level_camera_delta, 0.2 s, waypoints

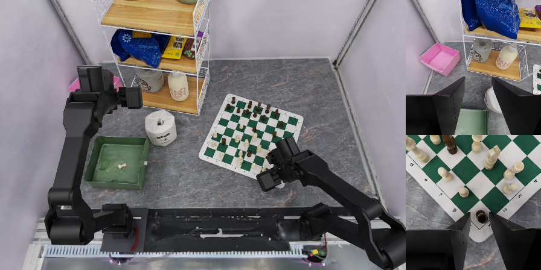R 237 917 357, -13 94 31, 91 -1 41, 28. L -288 660 529, -1 64 76, 100 0 1, 39. Camera 946, -3 87 50, 100 3 0

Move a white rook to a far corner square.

R501500500500500501499 L500499500500500500501
